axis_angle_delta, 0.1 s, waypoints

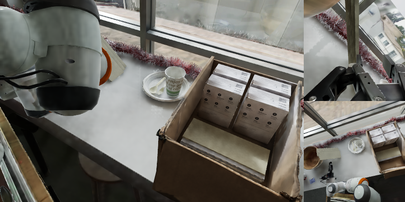R 464 237 121, 98 16 -10, 18 -64 75, 40. Camera 134 -542 603, 52 53 -68, 73 -69 2

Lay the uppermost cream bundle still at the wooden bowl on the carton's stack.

position: 0.3 -0.3 0.6; rotation: -0.60 -0.41 -0.68 0.8; gripper: 4.1
